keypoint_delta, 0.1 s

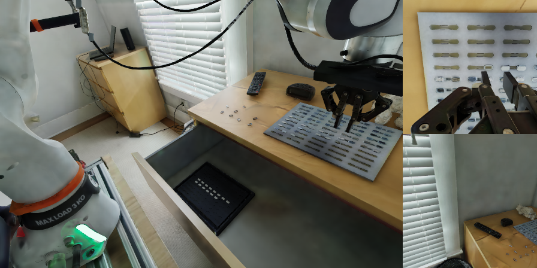R 309 339 407, 0 100 0, -65 0 76, 23. Camera 407, -10 60 79, 99 16 0

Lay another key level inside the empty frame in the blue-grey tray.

R501499501498500503504500496
